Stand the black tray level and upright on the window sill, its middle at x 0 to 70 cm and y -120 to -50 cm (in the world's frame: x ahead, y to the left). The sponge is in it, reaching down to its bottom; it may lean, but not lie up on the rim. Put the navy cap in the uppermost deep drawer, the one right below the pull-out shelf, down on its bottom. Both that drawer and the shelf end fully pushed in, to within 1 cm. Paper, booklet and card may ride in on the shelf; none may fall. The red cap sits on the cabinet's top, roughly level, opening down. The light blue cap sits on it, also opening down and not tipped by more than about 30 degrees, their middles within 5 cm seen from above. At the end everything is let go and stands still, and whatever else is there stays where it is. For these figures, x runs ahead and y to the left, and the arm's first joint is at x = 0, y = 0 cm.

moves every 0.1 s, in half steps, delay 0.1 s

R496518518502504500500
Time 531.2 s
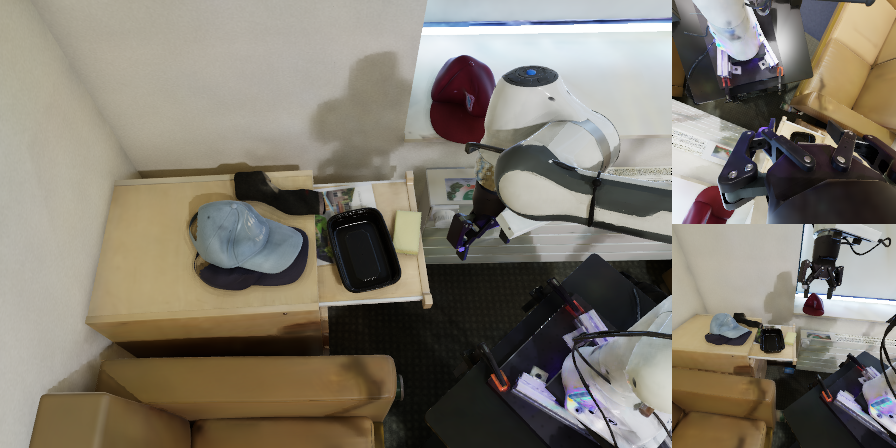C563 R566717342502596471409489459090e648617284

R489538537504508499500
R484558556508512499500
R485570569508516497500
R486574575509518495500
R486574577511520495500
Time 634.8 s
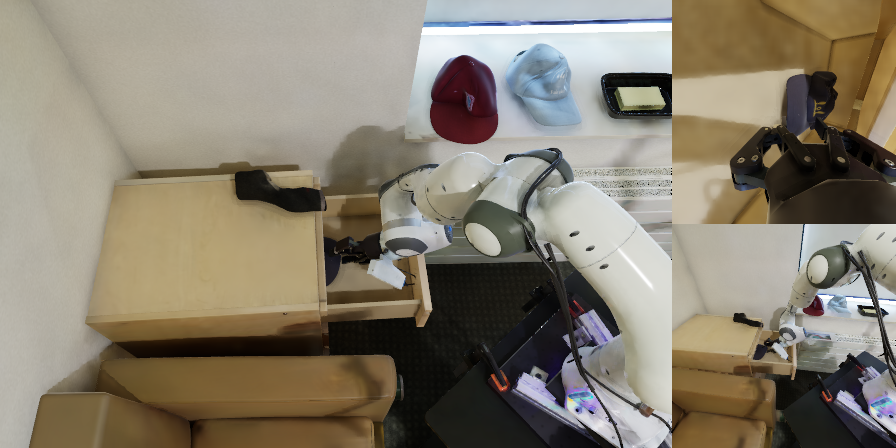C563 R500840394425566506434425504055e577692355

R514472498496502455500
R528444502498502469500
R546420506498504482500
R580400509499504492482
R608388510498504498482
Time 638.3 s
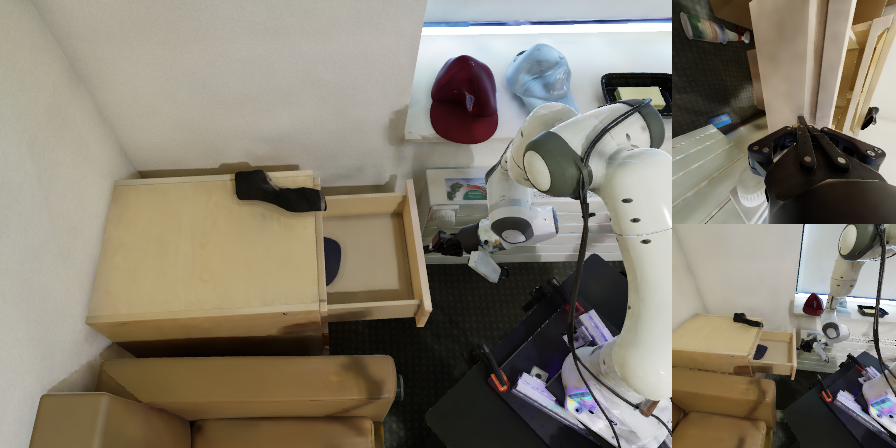C563 R559830395422562506438422505000e602673369

R416526509501498494500
R398526507499498494500
R393528504499498492500
R387528503497500492500
R387528503497500494500
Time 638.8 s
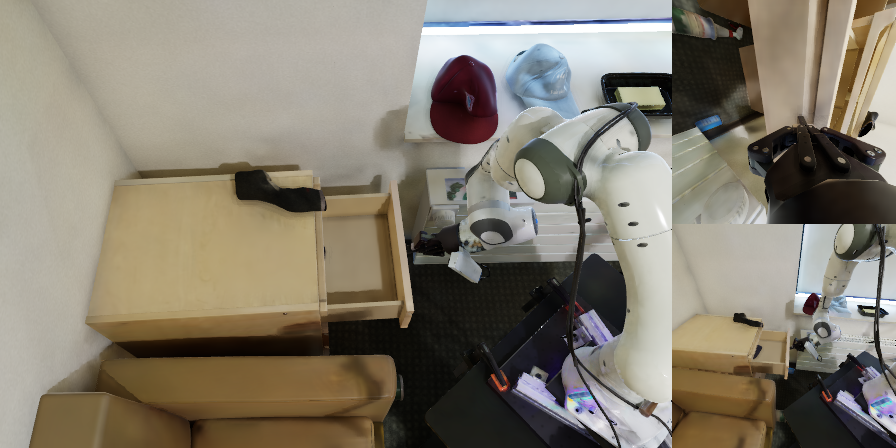C563 R545829395422562506438422503000e597673366

R389528503497502494500
R391528504497502494500
R391530504495502493500
R391530504495502493500
R389530503495502493500
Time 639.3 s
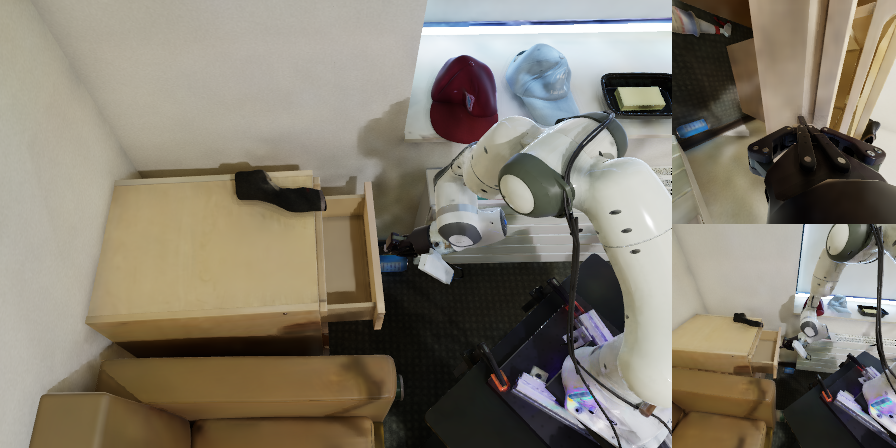C563 R527829393422562506438422503000e589676362

R387530503497502496500
R393530504497502496500
R402530505497504496500
R410530506497504494500
R419530505497504494500
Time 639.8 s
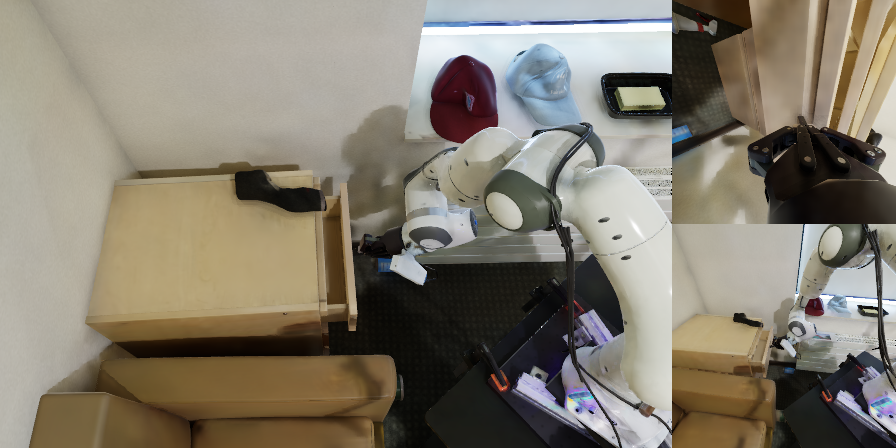C563 R510829392422562505438422502000e583679359

R428530507497504494500
R444530509497504494500
R453530508497504494500
R458530509497504494500
R463530507497504494500
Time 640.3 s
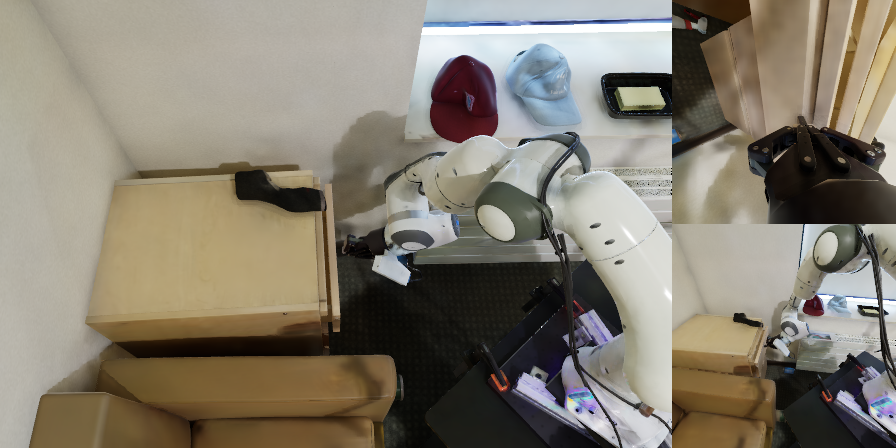C563 R500829392422562505438422502000e580682356

R463528507497504494500
R465528505497504494500
R469528504497504494500
R469528504497504494500
R469528504497504494500
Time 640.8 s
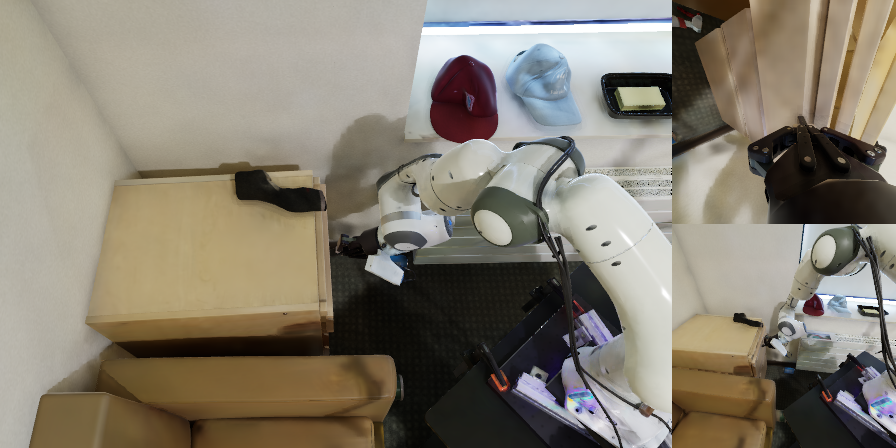C563 R496829392422562505438422503000e578684355

R471528504497504494500
R477528503497504494500
R481528504497504494500
R487528504497504494500
R487528504497504494500
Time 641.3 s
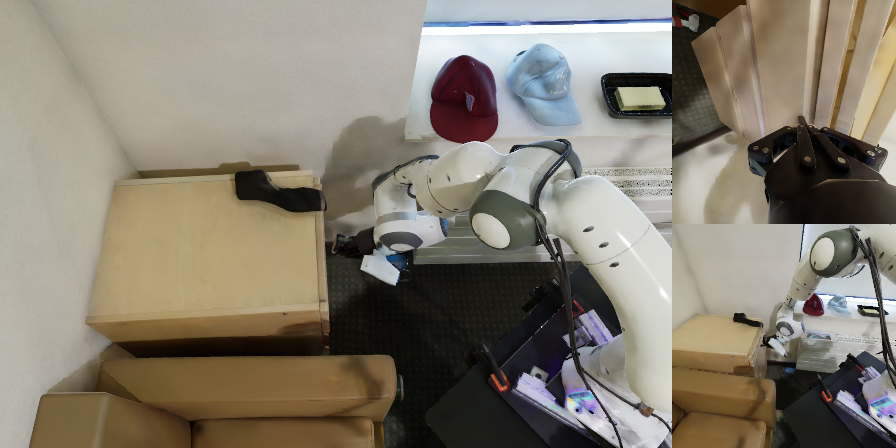C563 R493830392422562505438422503000e577685355

R490526503497504494500
R490526503497504494500
R488522502499502494500
R487516504
R489508507
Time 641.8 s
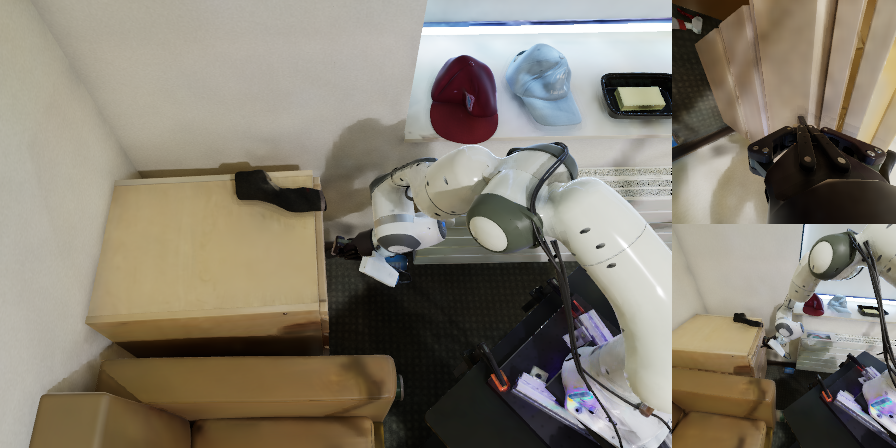C563 R493832392423564506436423505000e577687354

R489500505
R491496505
R492494503
R492492503
R492492503
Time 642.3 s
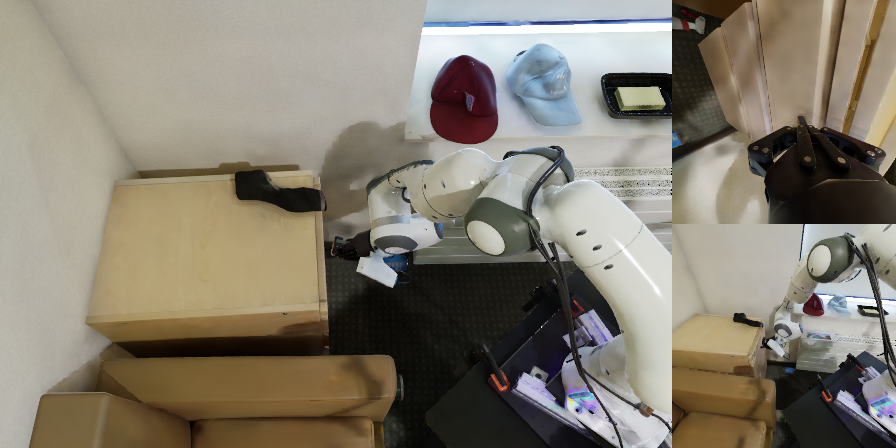C563 R493834392425565506435424505000e576688354

R492492503
R519482507
R547474510
R581446527500498502500
R614420539500496500500
R632392552498494500500
R606402534498494502500
R605394530496494501500
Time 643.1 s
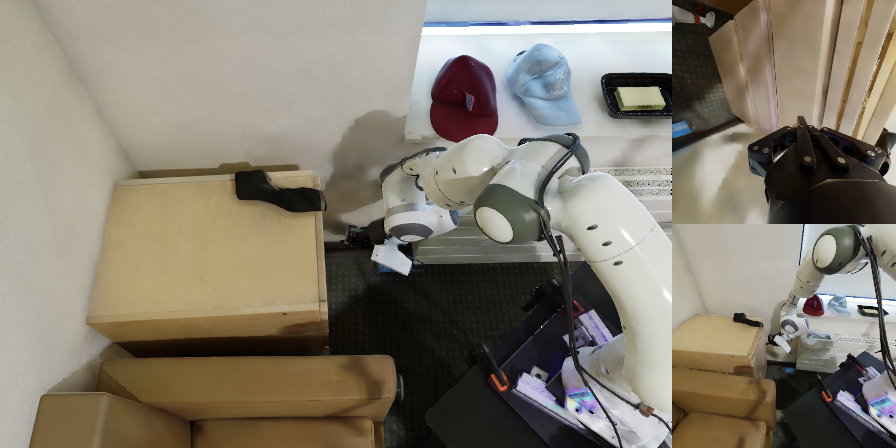C563 R504828401426567507433425504000e580681356

R606392522496492497500
R618388526495490495500
R627380533495488493514
R632376538495488491506
R603404516495492495528
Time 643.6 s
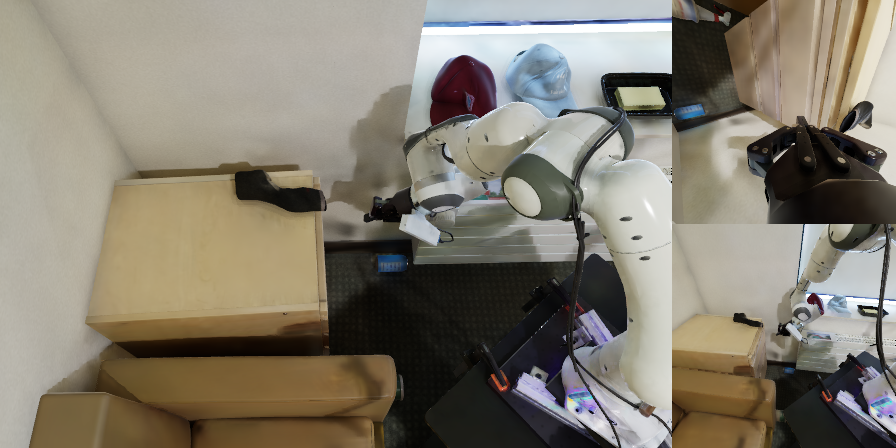C563 R521812413429570505430429501007e589666358

R601408512495492493519
R606412510493490489522
R620408522494486483536
R631398534495488479526
R634394542495488475540
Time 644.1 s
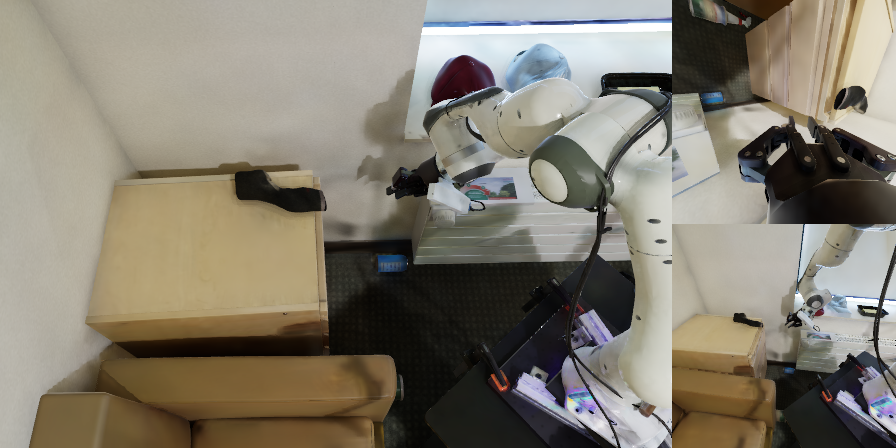C563 R538798424436577502423436497035e596654356

R631396544496488473540
R612412535498488471540
R595430529498490471530
R579444525500490472520
R557464510497492477510
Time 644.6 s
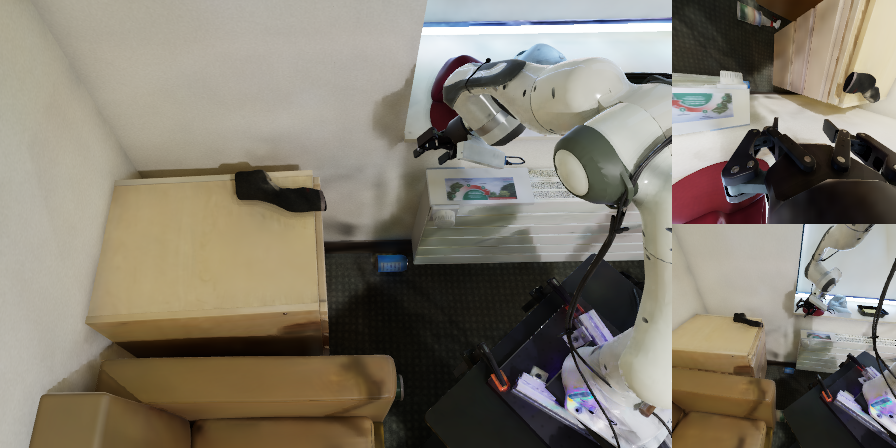C563 R558781438451587502413451491084e601645352

R554468517499492476500
R559468528502492470500
R562468536502492468500
R562466549505492464500
R563470555505492462500
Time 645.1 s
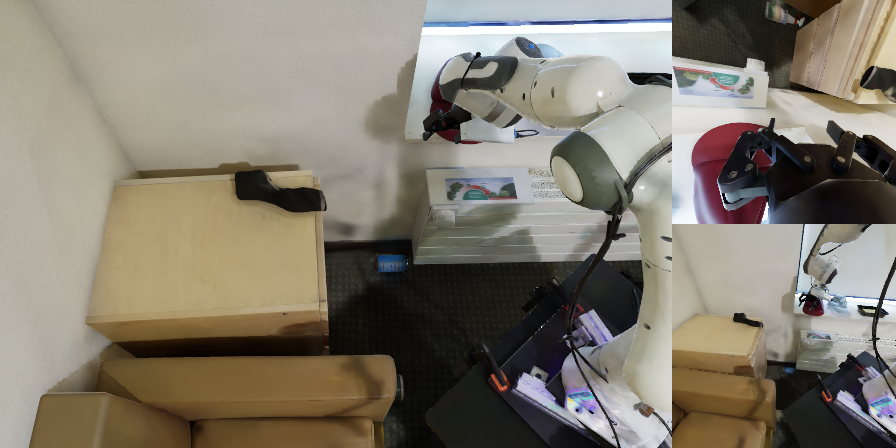C563 R565774447467594505407468485090e599644349

R560480548504492466500
R562484551505494464500
R567486555503494460500
R564490549503494462500
R565486555503494460500
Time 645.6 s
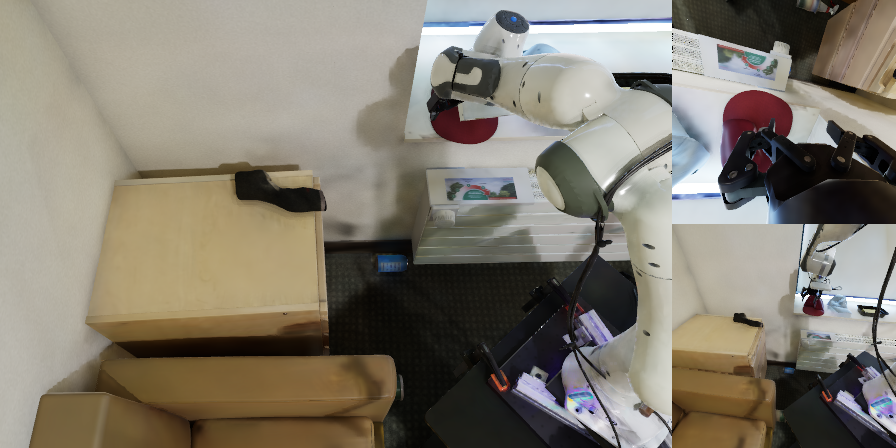C563 R571766460487598513403490479090e594647348

R569484560504494458500
R568488553503496462500
R568488551503496464500e487538522
R569492545501498466500e491536523
R567492539498498467500
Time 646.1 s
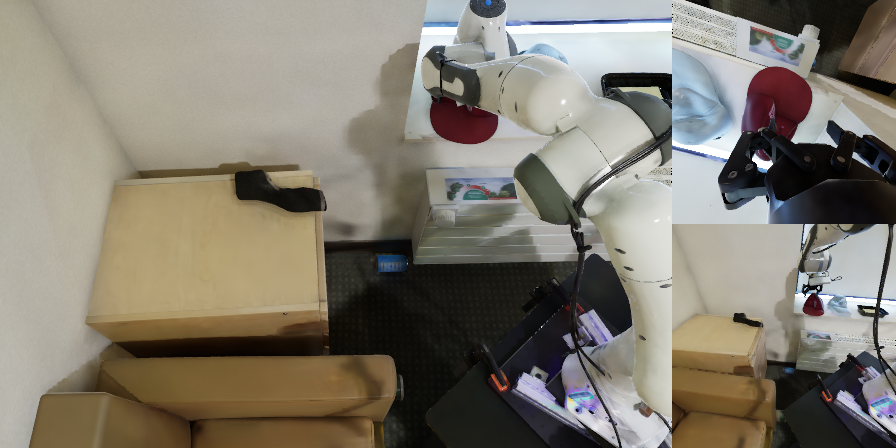C563 R576761472506598521404512475090e589653349

R566494533498500471500
R561498524497500475500
R558500518497502479500
R555502511494502481500
R556502507494502481500
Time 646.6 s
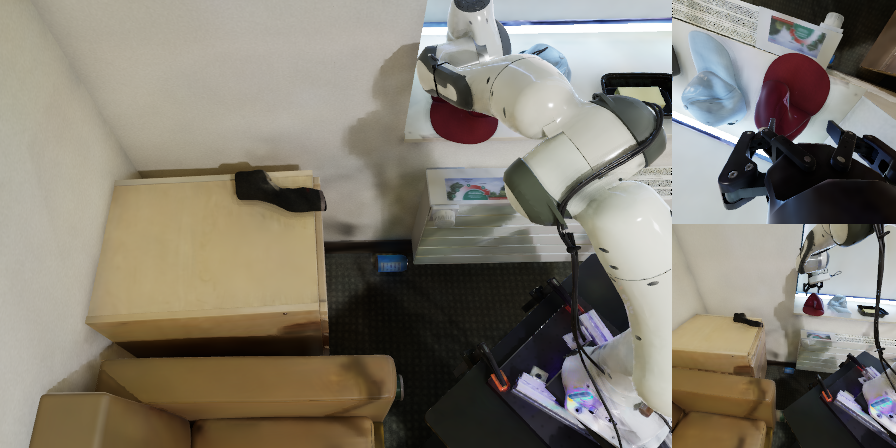C563 R579758480517595526407524474090e587657351

R556500505494502483500
R556500505494502483500
R556500503494504483500
R555502499492504485500
R551504495492504487500
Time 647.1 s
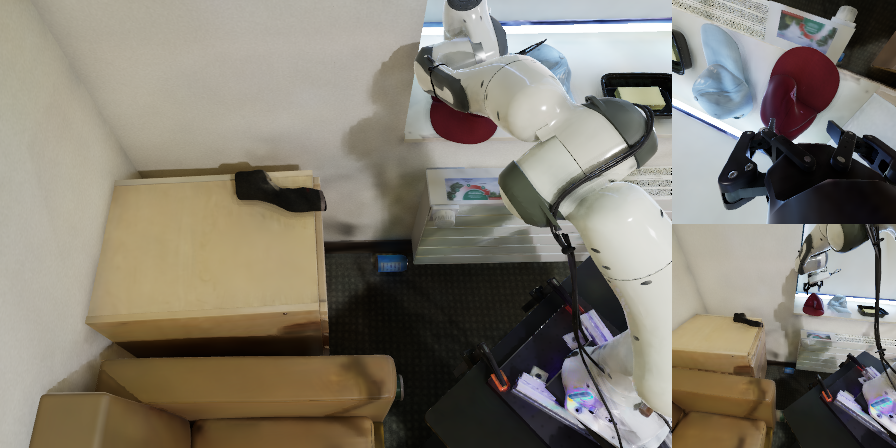C563 R581757483523593528408530473090e586660352

R550506490491504491500
R550508489491506491500
R550508487491506493500
R550508487491506493500
R542506489493504493500
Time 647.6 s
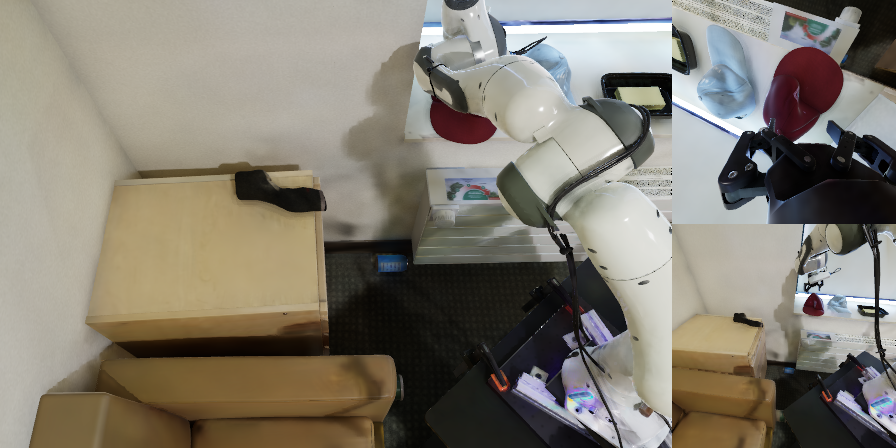C563 R583757483525593527409532474090e586661353

R529504494494502497500
R515504496
R504502497
R499502496
R494502497
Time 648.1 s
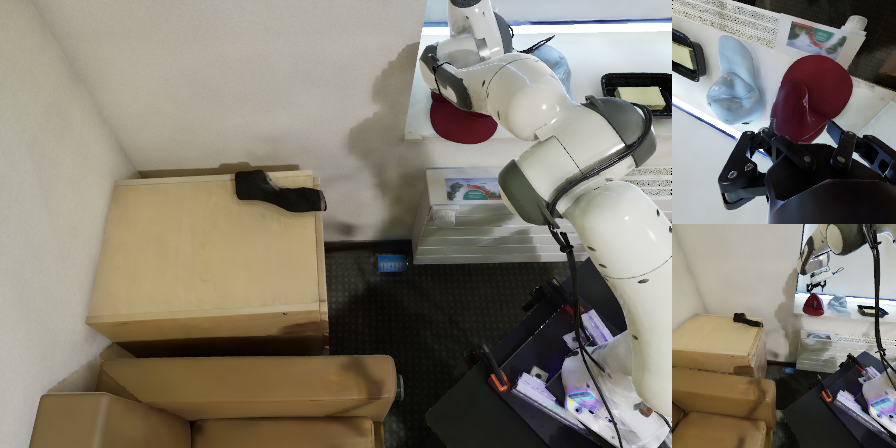C563 R588758483528593524409534475090e587661354

R494502497
R494502497
R494500497
R496500497
hold
hold
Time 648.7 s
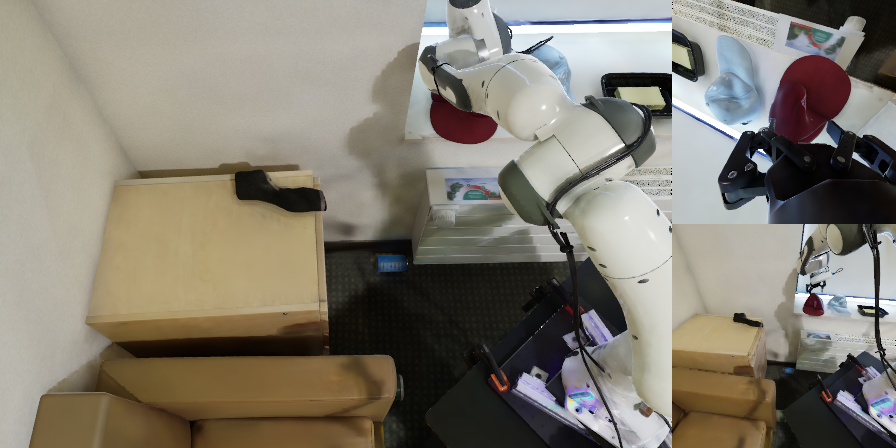C563 R587758482528593524409534474090e587661354

hold
hold
hold
hold
hold
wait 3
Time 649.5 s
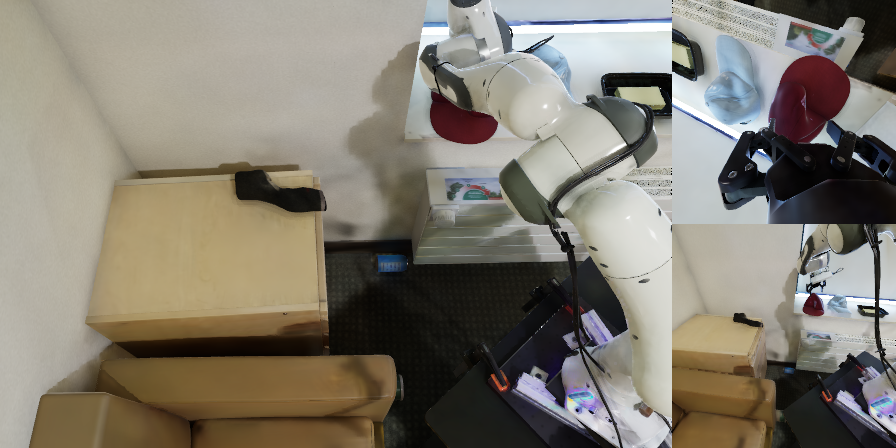C563 R587758482527593524409533474090e587661354

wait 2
R507518505
R515538510
R518550515
R522558519
R521562525
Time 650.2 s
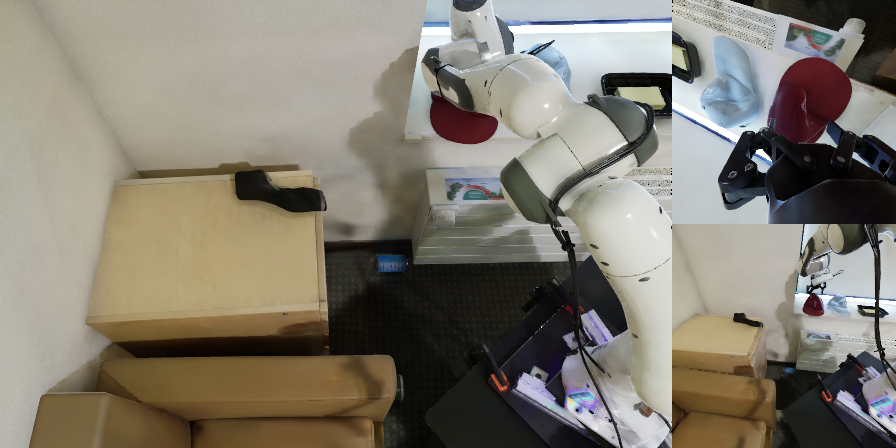C563 R589761482527594523409532474090e588662355

R517562526
R514562528
R510560530
R508558533
R508558533
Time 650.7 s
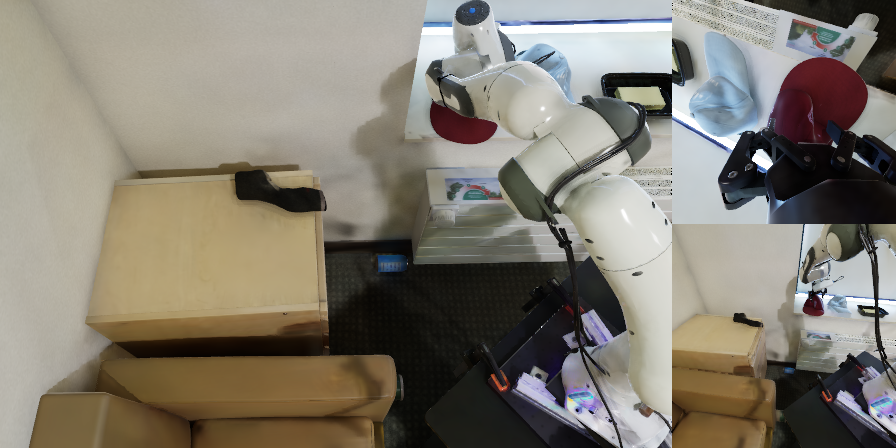C563 R593771483528593523409533473090e589666358

R504544531
R500532528
R495520524
R491512521
R491512519504500501460
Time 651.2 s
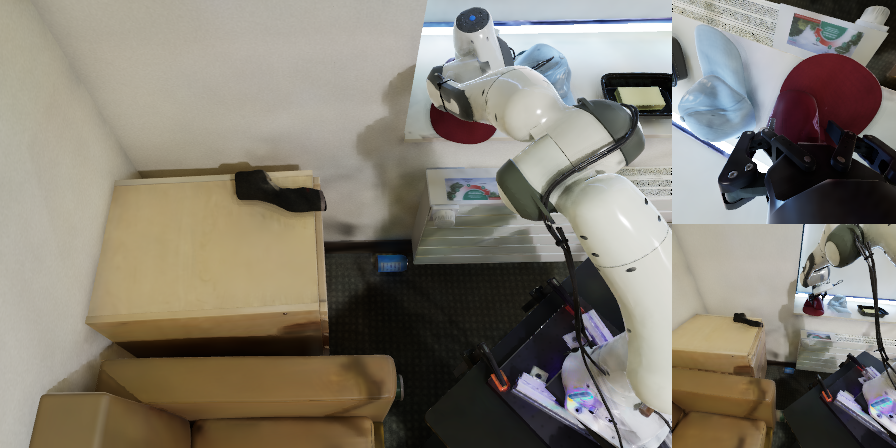C563 R594776484528593523410534473090e589670360

R493512519502500500460
R498512516502500500460
R502510512502500498460
R503508506500500498460
R504508501500500498460
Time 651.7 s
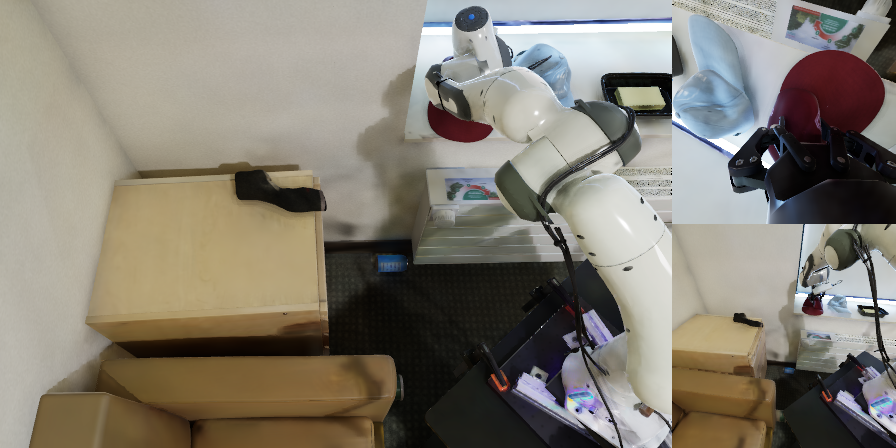C563 R593776487527593524409533474061e589672361

R504510499498500498460
R504510497498500498460
R504510497498502498460
R505510495
R505510495
R505510495
R505510493
R505492493
R505474493
R506456487
R504436482
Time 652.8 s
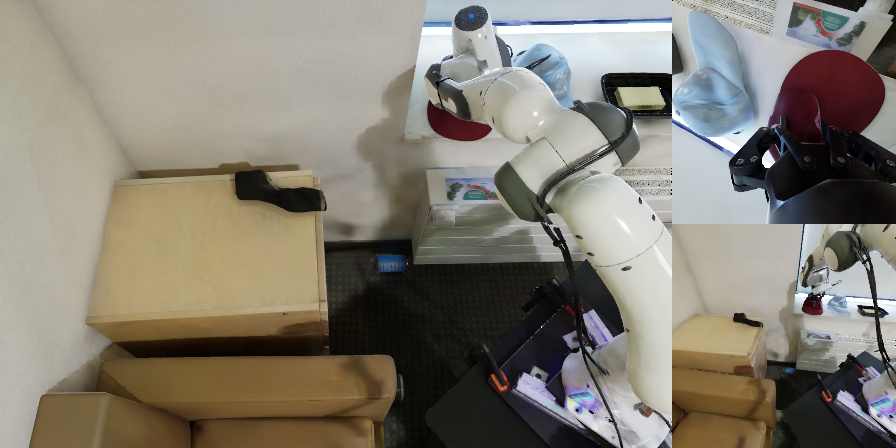C563 R593776488527593525409533474058e589672361

R505412464
R501394444
R503396432
R506408424494502499490
R509436431492502499490
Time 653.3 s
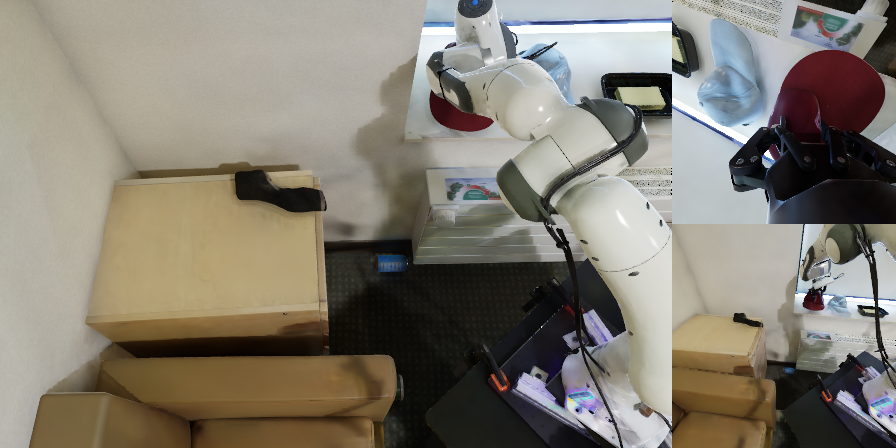C563 R593764487527592527409534475058e588666358

R512460441492502499490e509436465
R515478451492500497490
R513484461494502497490
R509486465
R502484468
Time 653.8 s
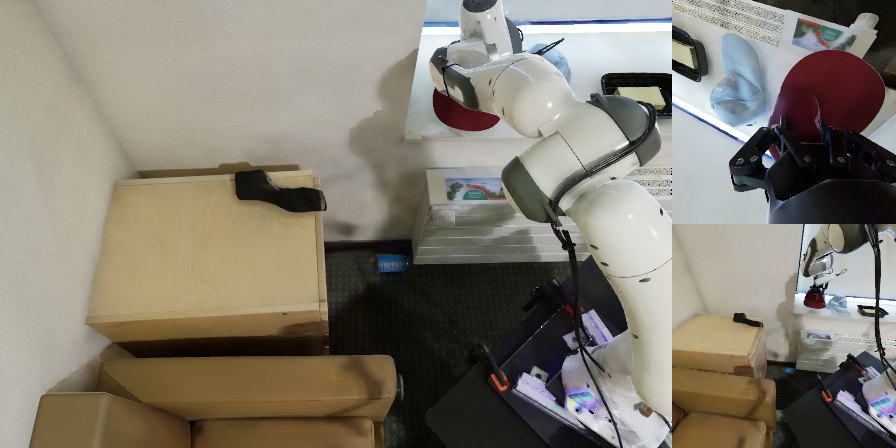C563 R594759483528593526410534474058e588660354

R500484472
R499486478
R500490486
R501496492
hold
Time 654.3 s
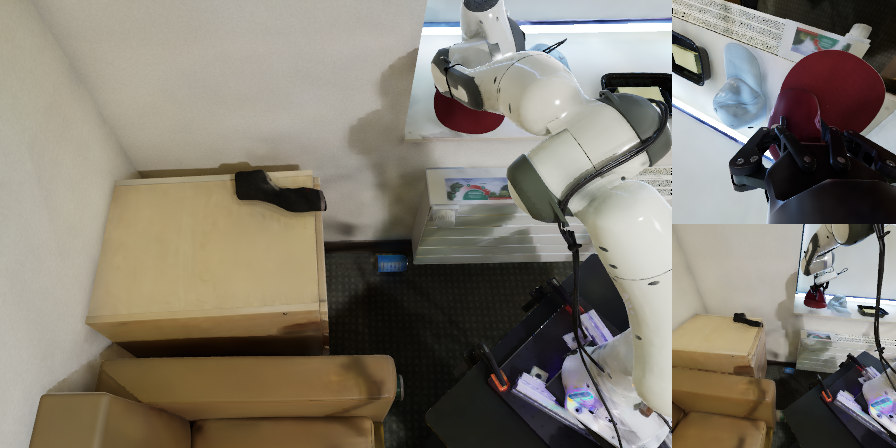C563 R594757479528593524410534474058e589656352

R501504504
R501504506
R501502506
R501502508
R501502508
R501502508
R501502508
R501502508
R501502508
R501500508
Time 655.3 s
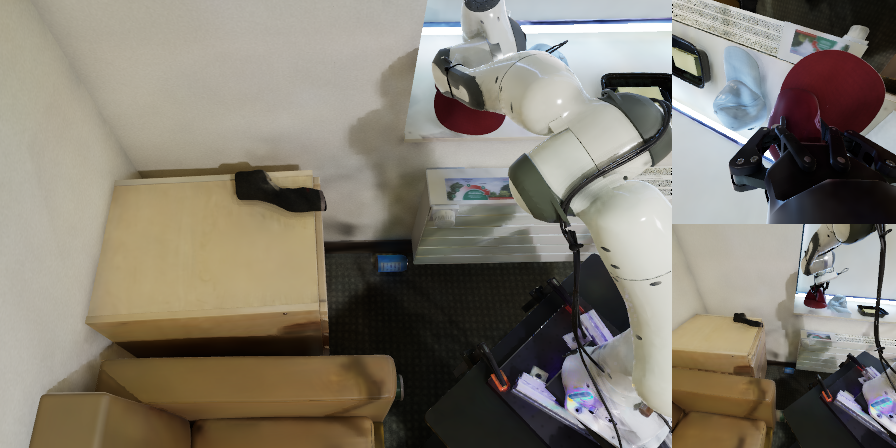C563 R594757479527593524409533474058e589656351

R501500506
R503498504
R504498503
hold
hold
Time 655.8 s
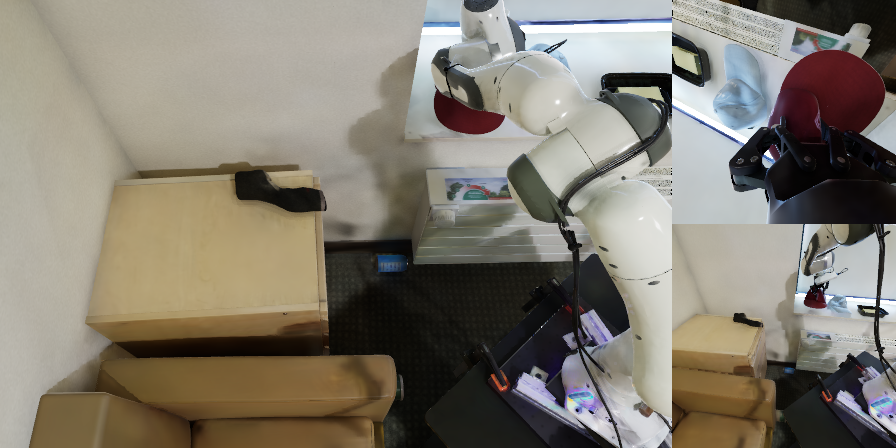C563 R594758479528593524409534474058e589656352

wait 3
R492502469498496498490
R486504440497492496490
R477506412495490495490
R472504391495488495490
R469500383496488497490
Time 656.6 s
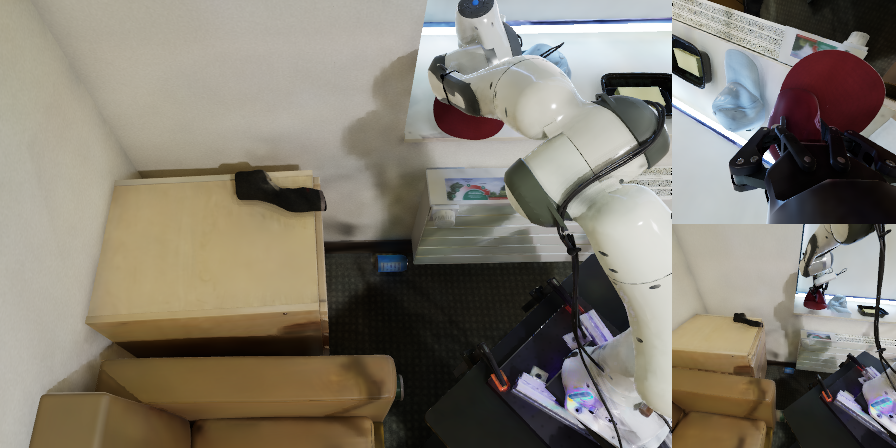C563 R592759474530593523411536471058e587655349

R478496404498490500490
R478498404498490502490
R477498402498488502490
R474500396498486502490
R476500410500488502490
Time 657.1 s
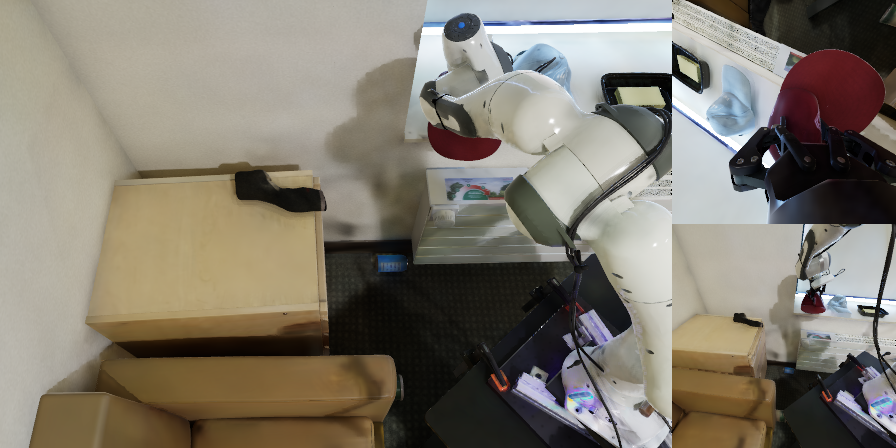C563 R587760459532592522415538465058e583648339

R470500409500486502490
R464502406500484502490
R459502402499482504490
R467500417499484504490e527450451
R461502416499484504490
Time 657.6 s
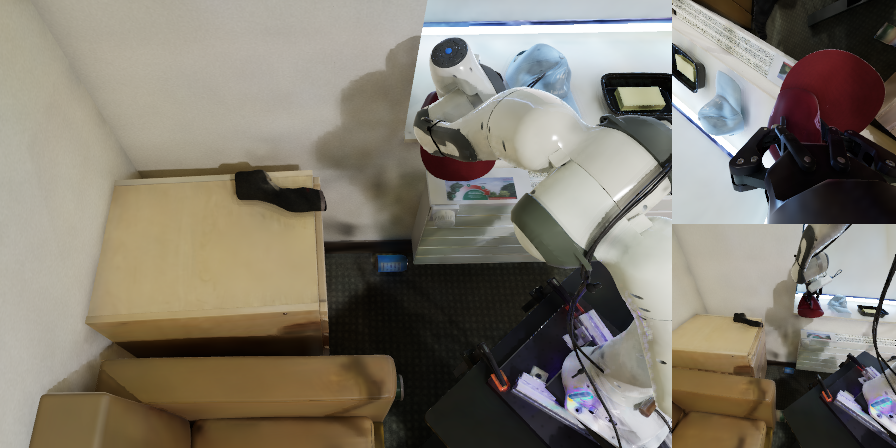C563 R580761445533592523419540457058e582643330

R457502416499482506490
R448504408497480506490
R456502421497482506490
R450502423499480506490
R446502424499478508490
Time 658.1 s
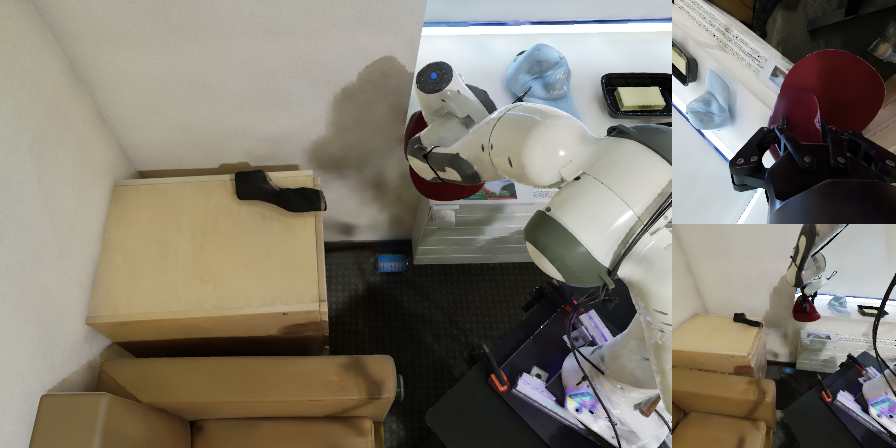C563 R571762433532592524424540448058e583639322

R438504419499476508490
R451502431499480508490
R444504432499478508490
R438504433499476508490
R429506428499474508490
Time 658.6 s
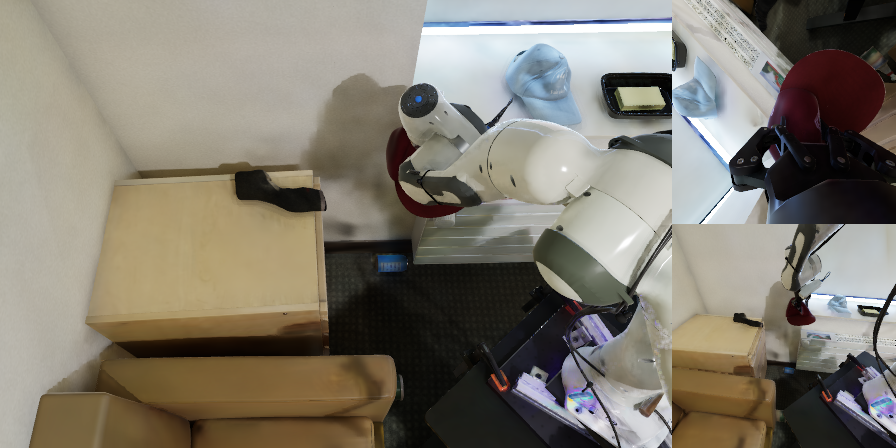C563 R561763423529592528431540439058e584636317

R440506437497478508490
R434508439497476510490
R429508440497474510490
R419508439497470510490
R434504447497472508490
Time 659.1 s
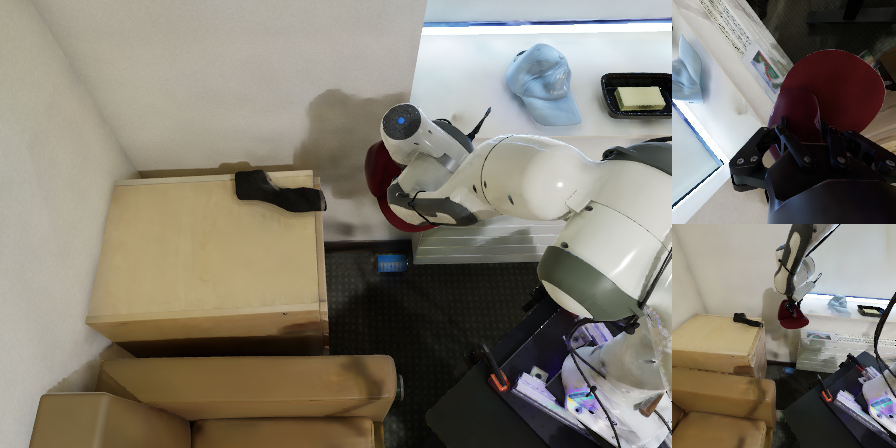C563 R549764415524592531439539431058e583636313

R430504450497470508490e519484496
R423502453497468510490e516486500
R411502454497466510490
R428500462497470510490
R426500466497470510490
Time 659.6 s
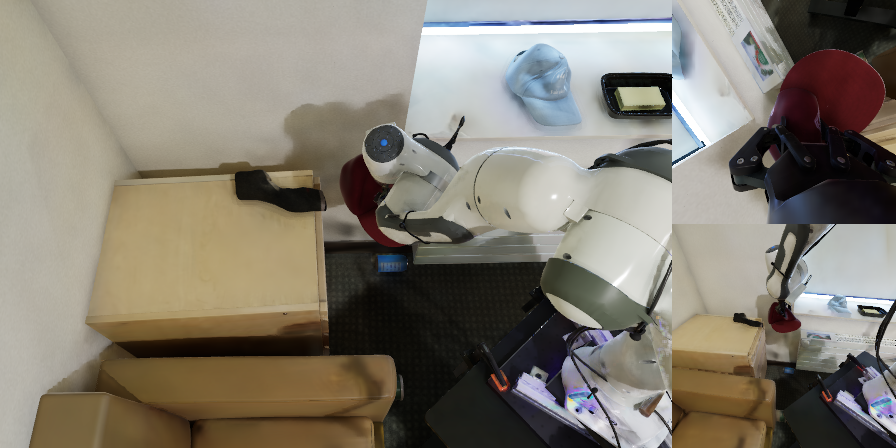C563 R535766407517593533449537422058e582636311

R422502467497468510490
R410504466497464510490
R425504472497470508490
R423506472497470508490
R419510473499468506490
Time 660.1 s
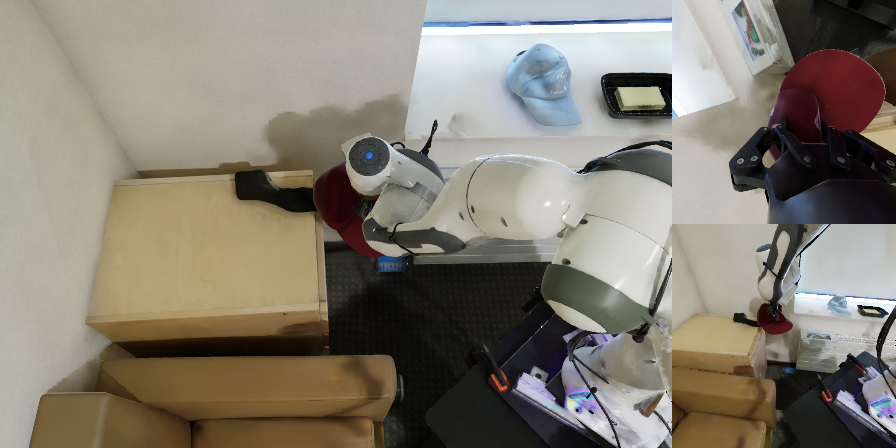C563 R521766401509594534461535415058e581637311

R407512471499466508490
R423514476499470506490
R419514475499470508490
R415514474499468508490
R405514471499466508490
